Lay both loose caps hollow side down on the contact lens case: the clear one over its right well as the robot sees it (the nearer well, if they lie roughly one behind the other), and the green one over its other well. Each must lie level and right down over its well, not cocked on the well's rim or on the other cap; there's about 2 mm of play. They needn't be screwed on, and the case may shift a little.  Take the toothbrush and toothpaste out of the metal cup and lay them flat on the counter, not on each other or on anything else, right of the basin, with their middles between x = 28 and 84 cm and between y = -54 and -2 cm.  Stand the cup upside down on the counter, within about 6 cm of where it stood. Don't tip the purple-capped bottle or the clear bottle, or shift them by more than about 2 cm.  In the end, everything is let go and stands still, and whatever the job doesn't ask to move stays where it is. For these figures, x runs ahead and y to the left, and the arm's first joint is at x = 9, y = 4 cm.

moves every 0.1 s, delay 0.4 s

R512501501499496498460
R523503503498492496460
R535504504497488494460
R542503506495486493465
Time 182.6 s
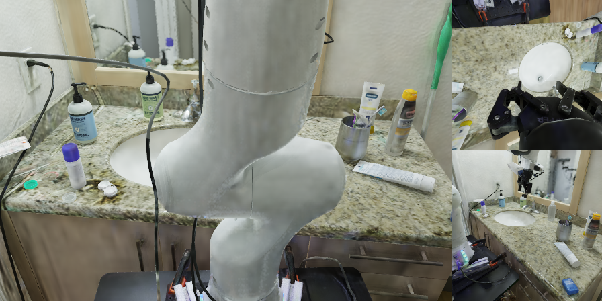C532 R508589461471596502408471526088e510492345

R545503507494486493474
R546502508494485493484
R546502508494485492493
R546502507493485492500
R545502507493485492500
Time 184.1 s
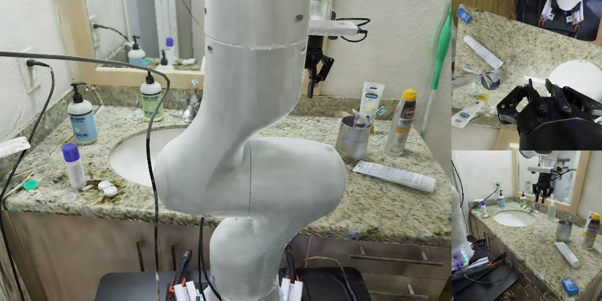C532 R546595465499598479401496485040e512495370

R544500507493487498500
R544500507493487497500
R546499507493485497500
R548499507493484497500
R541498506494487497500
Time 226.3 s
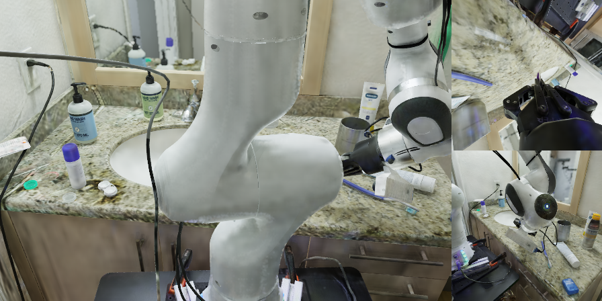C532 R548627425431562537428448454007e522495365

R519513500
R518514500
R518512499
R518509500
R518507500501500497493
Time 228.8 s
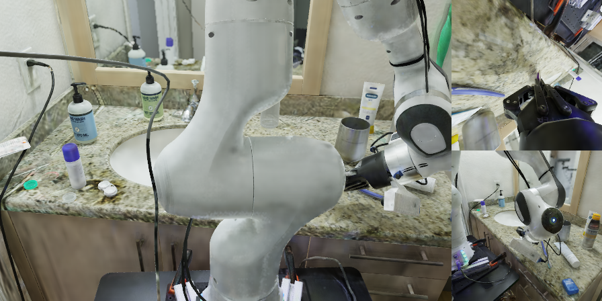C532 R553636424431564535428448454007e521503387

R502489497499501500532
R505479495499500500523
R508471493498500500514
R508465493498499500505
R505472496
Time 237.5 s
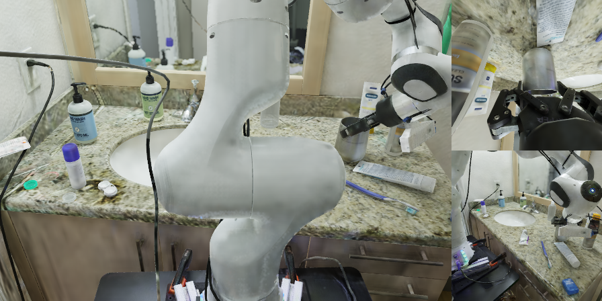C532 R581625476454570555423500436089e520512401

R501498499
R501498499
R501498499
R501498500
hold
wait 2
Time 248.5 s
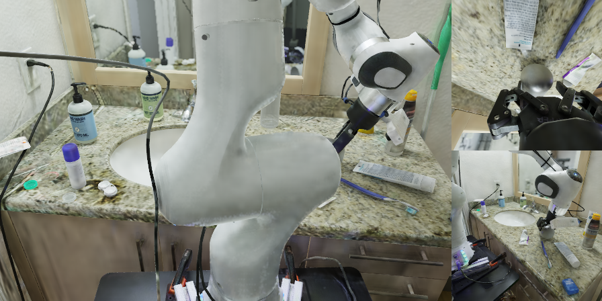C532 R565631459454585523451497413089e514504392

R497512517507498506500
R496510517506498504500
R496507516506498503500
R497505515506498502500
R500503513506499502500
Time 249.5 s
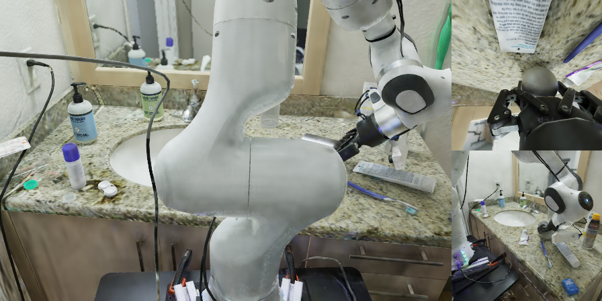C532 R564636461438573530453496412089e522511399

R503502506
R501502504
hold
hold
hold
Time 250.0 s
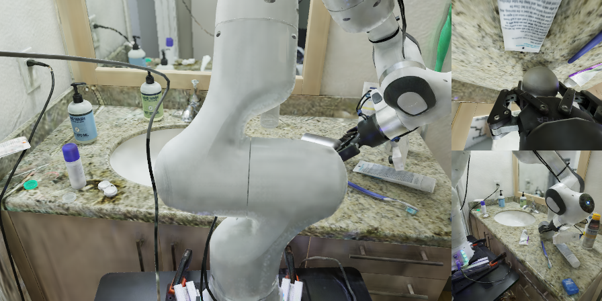C532 R564636463437570533453499412089e523512400

R500498499
R500498499
R500498499
R500498499
R500498499
R500498499
R500498499
R500498499500500500460
R500498499500500500460
R500498499500500500460
R499498499500500500460
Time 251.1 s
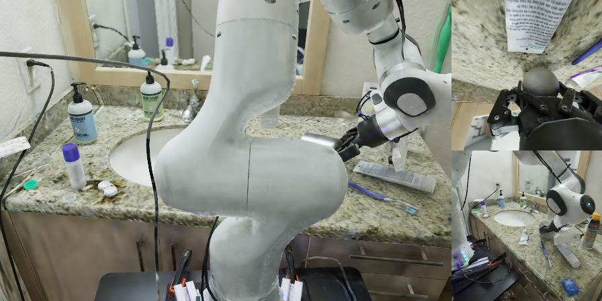C532 R565637464437570533454500411089e524513401

R499498499500500500460
R499498499
R499498499
R499498499
hold
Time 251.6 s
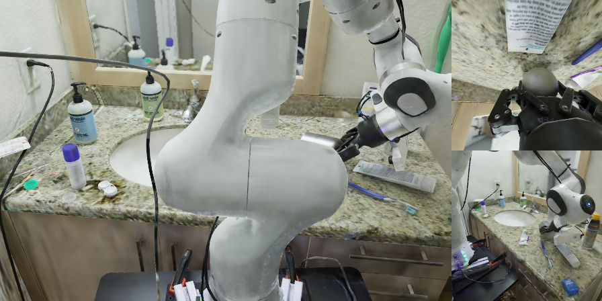C532 R565637464437570533454500411085e524513401

R500490500499500498490
R500481500498500496490
R502477501495500492490
R503476503492501488490
R504482506490501483490
R504488508488501479490
R504494508486501476490
R505496509486501475490
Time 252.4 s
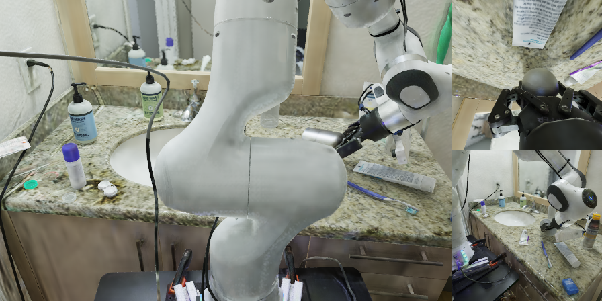C532 R566632464439573532454500411085e522510398

R507497509486501474490
R509497510487501474490
R511497510487501474490e480496496
R513497510487501474490e479499500
R514496511488501473490
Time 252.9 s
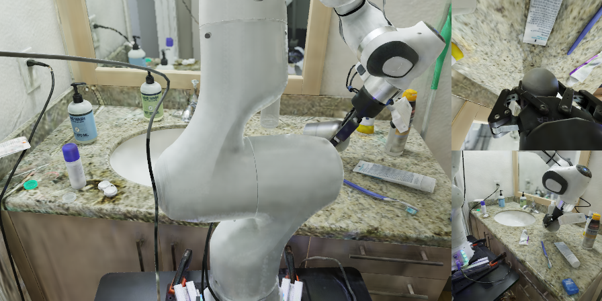C532 R569627468464591518454499411085e513504393

R514495513488501473490
R515495514488501472490
R517497515487501471490
R520497517487500470490
R523496520487500469490
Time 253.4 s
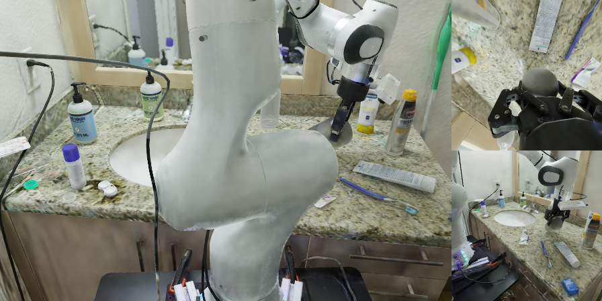C532 R572625471490599503454498411085e506504392

R524494522486500468490
R524492523486499468490
R523491522486499468490e454546538
R522491521485499469490
R519492519487500472490
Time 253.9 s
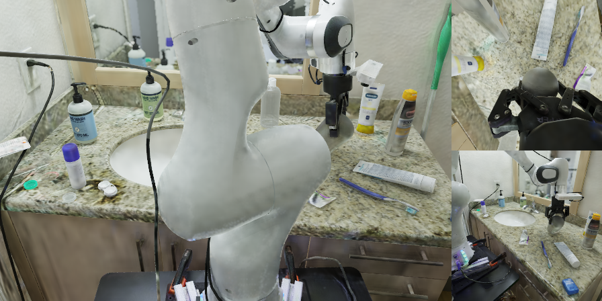C532 R574624473518598488453498412085e495508397

R517493518488500474490
R514497516491500479490
R511499514493500483490
R509499511495499487490
R507499510497499490490
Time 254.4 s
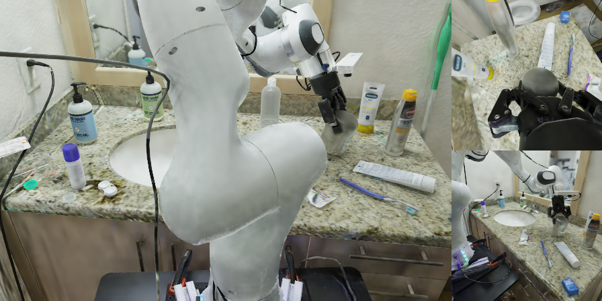C532 R579624478548584474453499412085e482520407

R504500509498499493490
R503501509499499494490
R502501509499499495490
R501500510499499495490
R501500510499499495490
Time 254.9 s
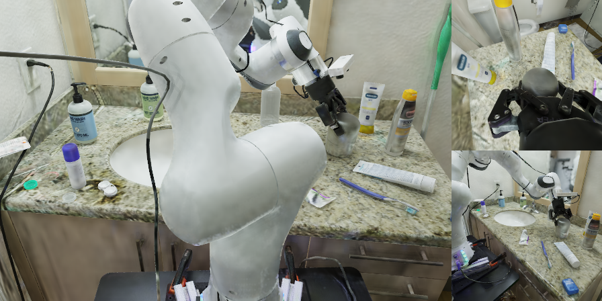C532 R582626479557576469453499412085e477528412

R501500510499499495490
R501500509499499495490
R501500509499500496490
R501500508499500496490
R500501506
R500501503
hold
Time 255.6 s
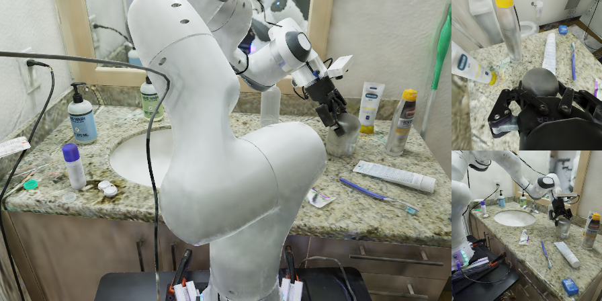C532 R582626480558575469453500412085e477530413

hold
hold
hold
hold
hold
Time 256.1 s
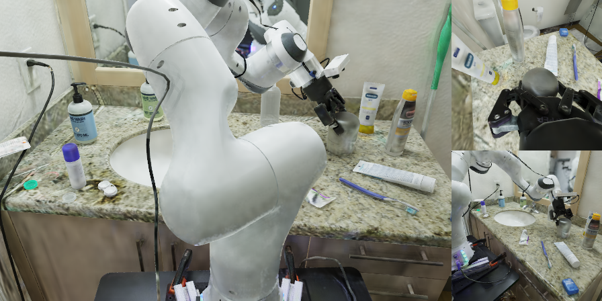C532 R582626482561573468453501411085e476532414

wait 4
R498501499
R498501499
R498501500
R498501500501499501514
R498501500
R498501500
hold
hold
R501498500
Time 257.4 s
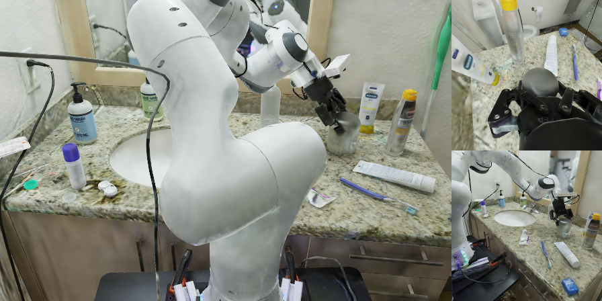C532 R583626481560573468453501412087e476532414

R501498500
R501498500
R501498500
R501498500
R496488502
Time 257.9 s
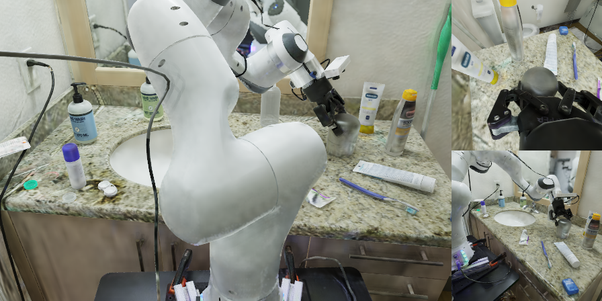C532 R582627481560574469453500412089e476531414

R491478505
R487470506
R484465506
R483463505
R483463506497502500500
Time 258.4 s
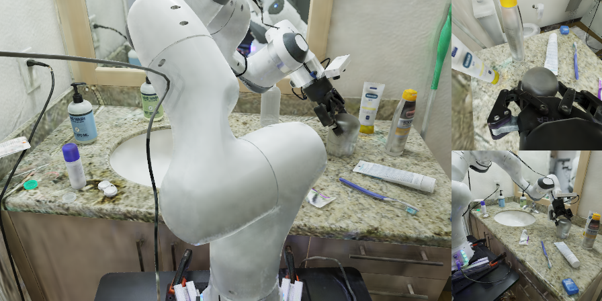C532 R582626482560574470454502411089e476530413

R488472504497502500500
R493482502497502500500e503495498
R497490500497501500500
R499494499497502499500
R499495500
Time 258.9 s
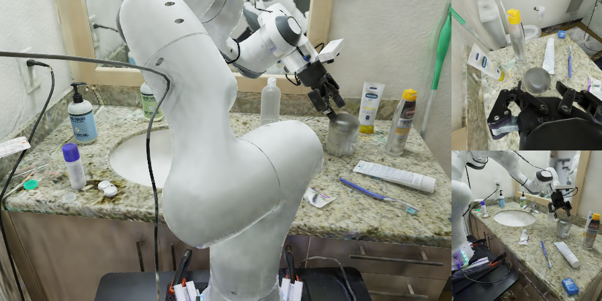C532 R576615485560574471455503411089e474527409

R499496500
R499496502
R500498503
R501500503
R502501502
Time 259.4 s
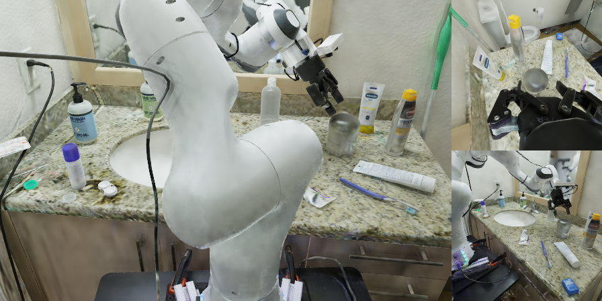C532 R576613484560574470454501411089e474525408

R502502501
R502502500
hold
hold
hold
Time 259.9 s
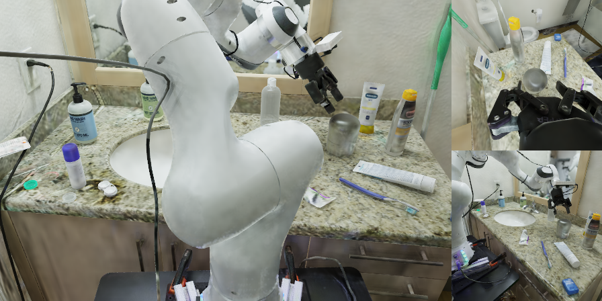C532 R575612485560574469453500412089e475525408

hold
hold
hold
hold
hold
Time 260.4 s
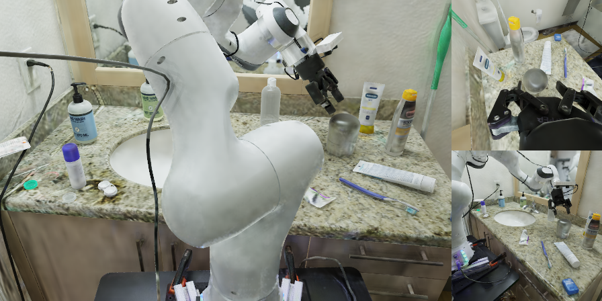C532 R576612485560573468453500412089e475526409

R486501495500495500461
R472502490500491499461
R459504485500487498464
R463504484500489499475
R461506480501488500484
R462506478501488500493
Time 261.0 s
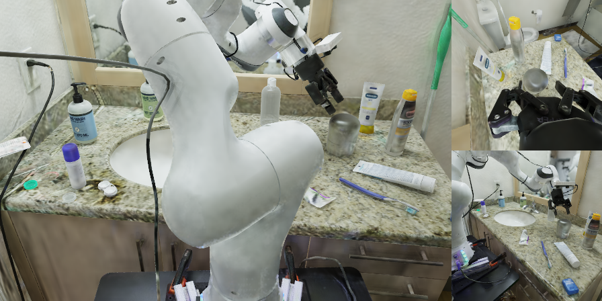C532 R574612485562572469455500411076e473526407

R460506475501486500500
R467506478501489501500e491474461
R465507478501488502500e493474459
R463508478502488502500
R459508476502486502500
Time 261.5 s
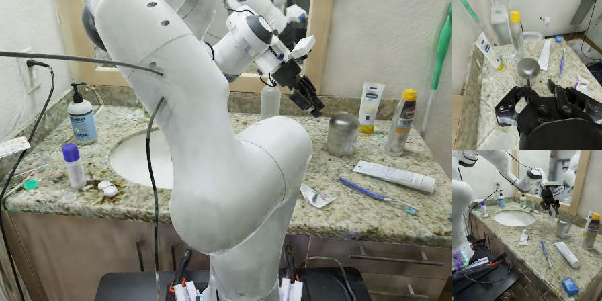C532 R561613482569568476467500405050e463523399

R467508479501489502500
R465509478501489502500
R464509479501488502500
R461509478501486501500
R469508480501489502500
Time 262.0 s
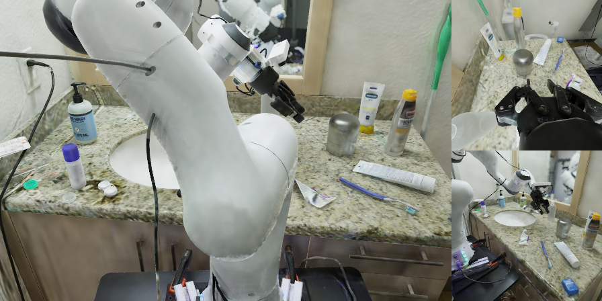C532 R547614476574565486482500402050e456519386

R467508479501489502500e502483462
R466508479501488502500e503484461
R461509478501486502500
R469509481501489503500
R467509480501489502500
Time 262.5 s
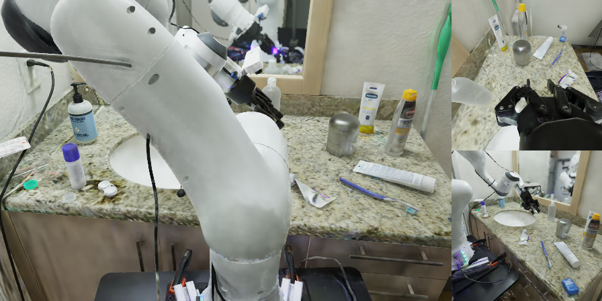C532 R532616470578562497497500400050e451517372

R466509480501488502500
R462508479501487501500
R471507482501489501500
R470507482501489501500
R469507483501488500500
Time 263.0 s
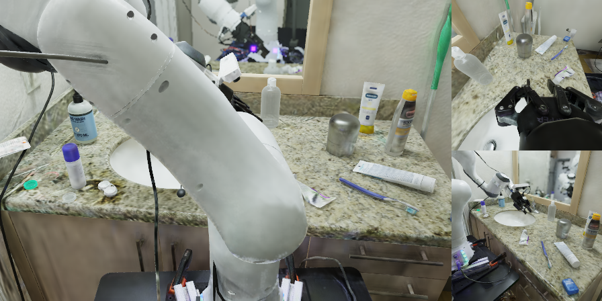C532 R519617466579561508510500400050e449516360

R465506482501487500500
R474504485502489500500e507496470
R473504484502489500500
R471504484502488499500
R466505482502487499500
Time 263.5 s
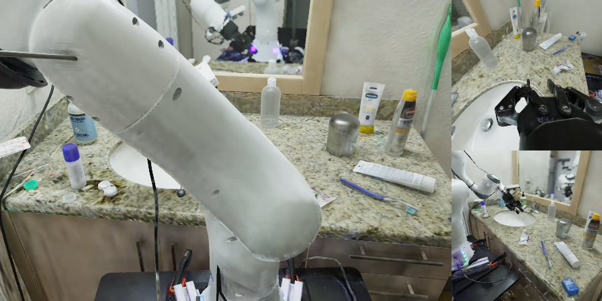C532 R503620459578559520526499403050e448515347

R473504485502489500500
R472505484502489499500
R471505485502488499500
R466506484502487499500
R474505487502489499500
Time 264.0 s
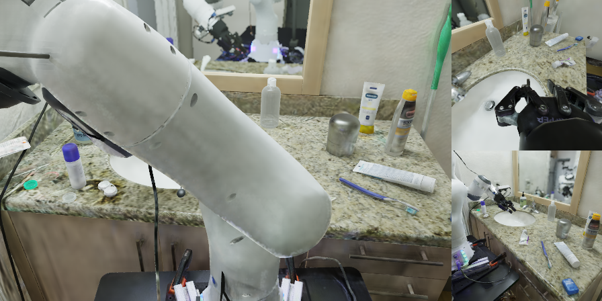C532 R490621455576557531538500407050e449515338

R472505486502489499500
R470506485502488498500
R465506484502486498500
R473505487502489499500
R472504487503489499500
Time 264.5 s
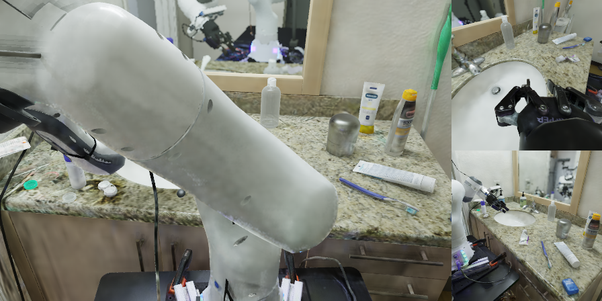C532 R476622449572555543552500414050e451516327

R470505487503488499500
R464505486503487498500
R471504489503489499500e506503485
R469503489503489499500e505504485
R467504489503488499500
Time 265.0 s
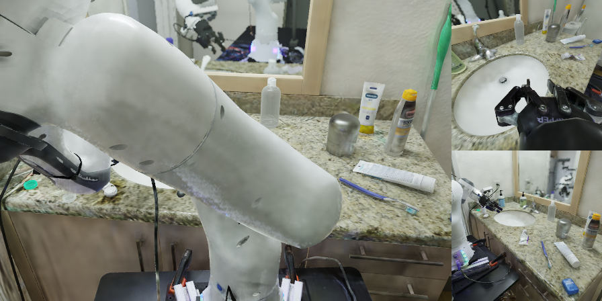C532 R463624443566552554563500423050e453518319

R461505487502487499500
R469504490502490499500
R468504490503489499500
R466504490503488499500
R461505488503487499500
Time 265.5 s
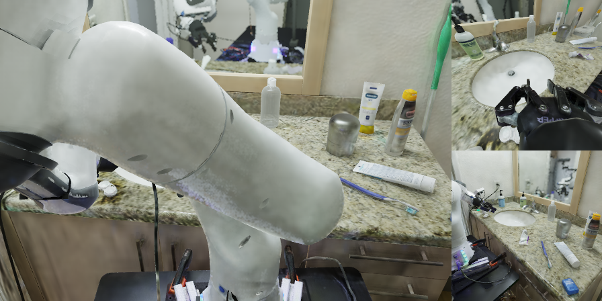C532 R451626438559549564573500432050e455520314

R469504490503489499500
R468505490503489499500
R465506490504488499500e500509490
R460507489504487499500e499509491
R469505491503490500500
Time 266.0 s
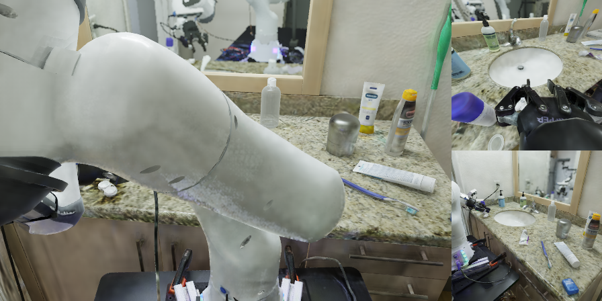C532 R437628433550546573582500443050e456523309

R468506490502489500500
R466506490502488500500
R462507489503487500500
R469505491503490500500
R472504492503491500500e498510492
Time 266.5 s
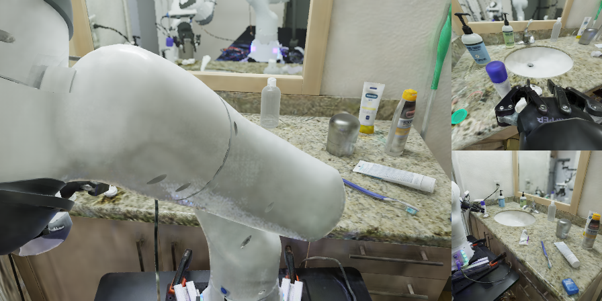C532 R422631428540542582590500456050e455527305

R476504494503491500500e498508495
R478504495502492500500
R482504496501493500500
R485504497501495500500
R488503499501496500500
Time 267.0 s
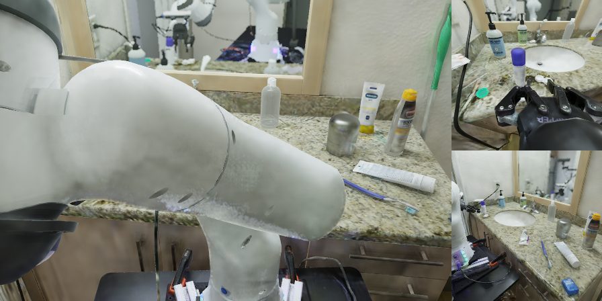C532 R411633423530540587595501467050e455530303

R490503499501496500500
R491503500501496500500
R492503500500496501500e498500502
R492503499500496501500e498499503
R494503500
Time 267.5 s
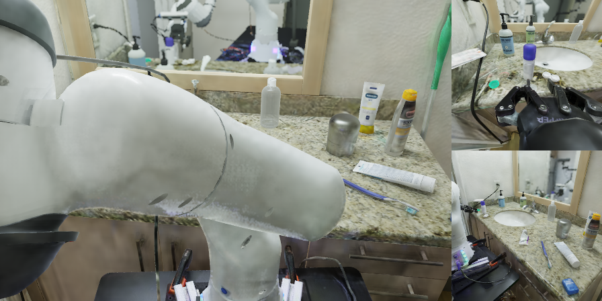C532 R404634421524538589597500474050e454532302

R497504501
R500503502
R501503502
R502503503
R502503503
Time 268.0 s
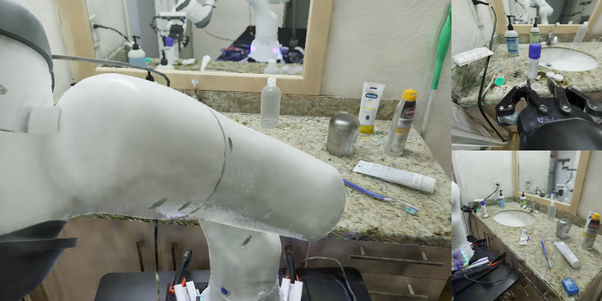C532 R400634420520536591598501478050e454533301

R502503502
R502503501
R503502500
R503501499
R503501498
R502501498
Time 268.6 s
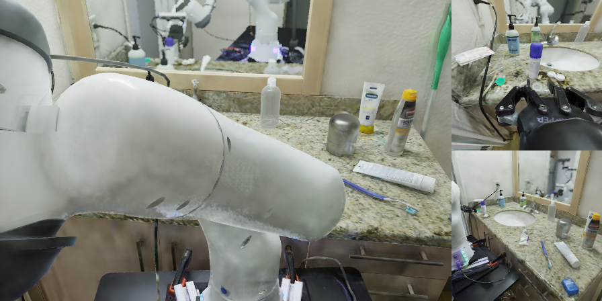C532 R400634420519537591598501479050e454533301

R502500498
R501500498
hold
hold
hold
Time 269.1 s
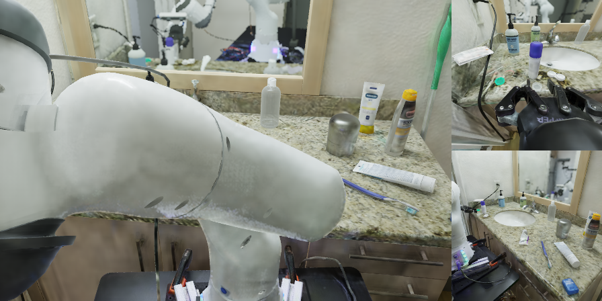C532 R400635421519537591598501479050e453533302

hold
hold
hold
hold
R501503503
R502508505501499499500
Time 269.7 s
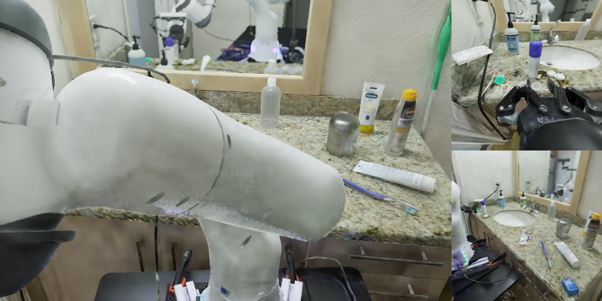C532 R401635420519538590598501479050e454532302

R502511507501498499500
R501513509
R500512511501498500500
R499511512
R499510513502498500500
R499510512502497500500
R499509511502498500500
R498507509
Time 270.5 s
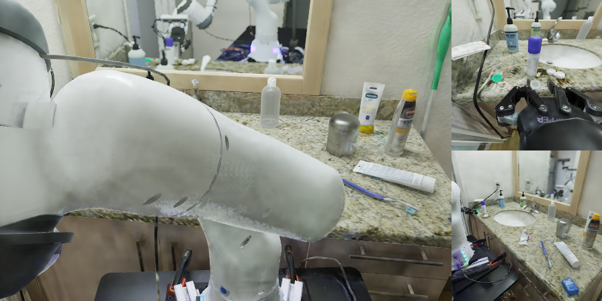C532 R402638421518539590598500480050e453533302

R498504508
R497503508
R497502507
R497502507
R497502507
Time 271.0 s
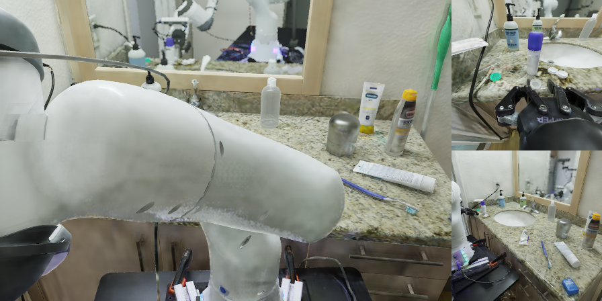C532 R402640422517539591598501482050e451535302

R496501505
R496501503
R496500501
R497500499
hold
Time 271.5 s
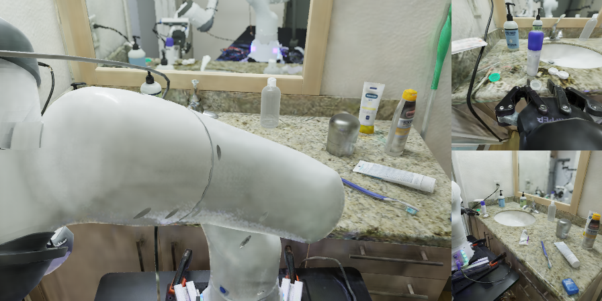C532 R403641424516538591598501482050e451536302

hold
hold
R502500499
R502500499
R502500499
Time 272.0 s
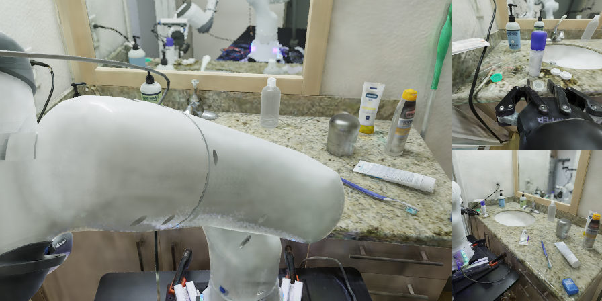C532 R401641424516537592599501483050e450538301

R502500499
R502500499
R502500499
R502500499500500500460
R502500499500500500460
R502500499500500500460
R502500499500500500463
R502500499500500500471
R502500499500500500471
R502500499500500500471
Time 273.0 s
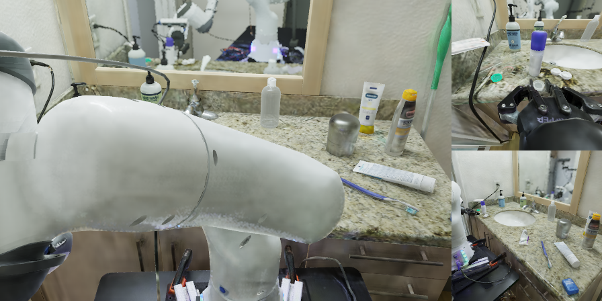C532 R401641424516537592599501483030e450538301

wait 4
R503493499496501500490
R504486499493502501490
R507481499487503502490
R508478499482504503490
R510480498476504504490
R511483497472504505490
R512486497469505506490
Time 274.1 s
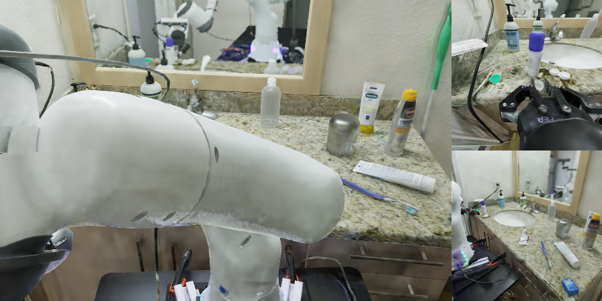C532 R402640424517539591598502481030e451535303

R512489497468505507490
R511489497468505508490
R510489497468504508490
R510489496469504509490
R511489495469504509490
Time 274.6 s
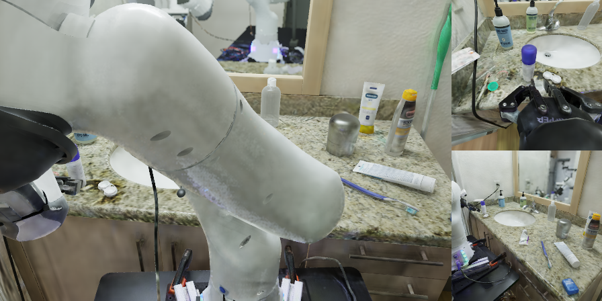C532 R406633425520559578596502474030e458517316

R512491495469504510490e575467601
R512493495469504510490e591480621
R511494496470503511490e594493617
R510494498470503513490
R509494499471503514490
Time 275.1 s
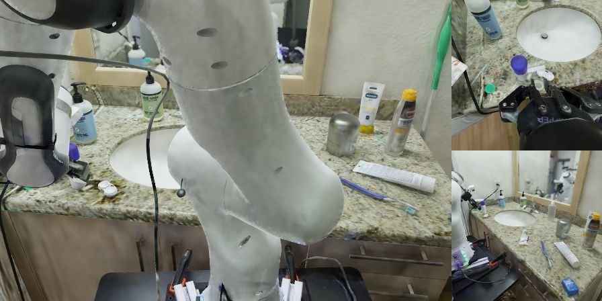C532 R412629425518585549593501464030e477499345

R510492505473503515490
R511491508475503515490
R512492508475503515490
R513493507475503515490
R513493507476504515490
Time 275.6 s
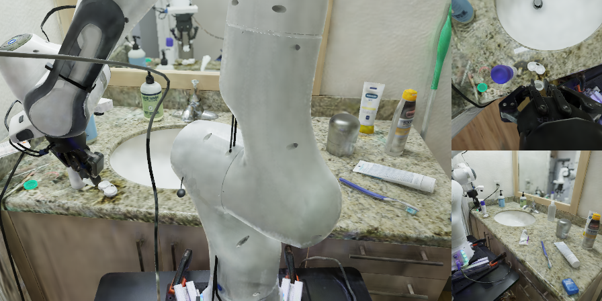C532 R418630423511598519590498457030e500496374

R513492509477504515490
R514492511477504515490
R514493512477504516490
R515495513478504516490
R514497513478505517490
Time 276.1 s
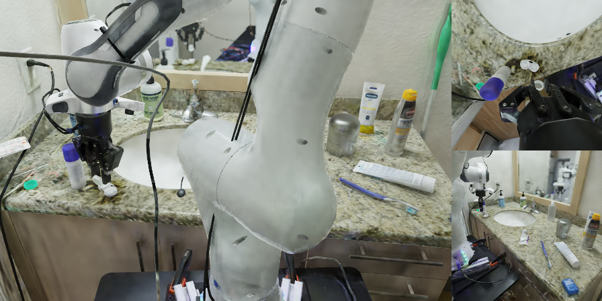C532 R424629422495599487587498451030e523505391

R513500513479505517490
R512503513479505518490
R512505514479505518490
R512507515480505518490
R513509516480506519490
